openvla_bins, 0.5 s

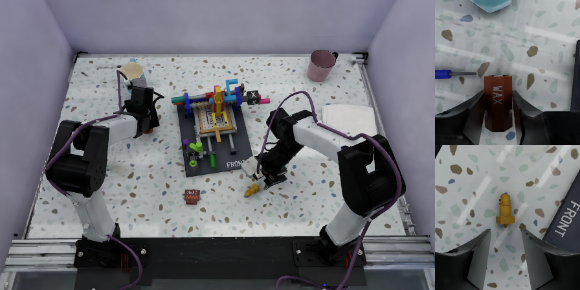R 127 110 967, -54 69 49, -58 -72 37, 47. L -245 -84 1100, -18 -25 95, 97 -22 12, 36. Camera 949, 0 -48 -88

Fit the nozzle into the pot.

126 137 135 125 128 126 136 128 128 128 127 129 127 0
